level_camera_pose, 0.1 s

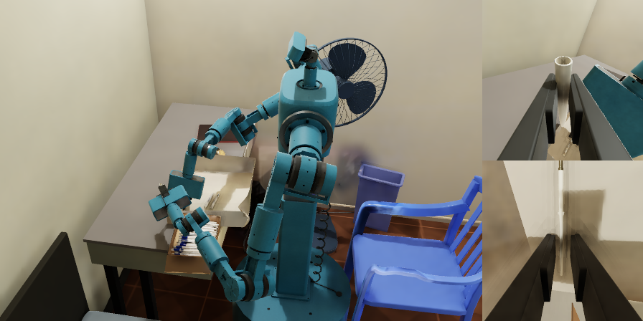R -250 1275 1513, -20 97 -12, 97 18 -18, 13. L -306 1114 1432, -37 14 92, 88 -27 39, 9. Camera 1290, 0 56 83, 100 0 0
R437819628480597488597518482013 L424778608463514592588473539009

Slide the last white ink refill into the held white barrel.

R437819628480597488597518483012 L424778608463514592588473539000
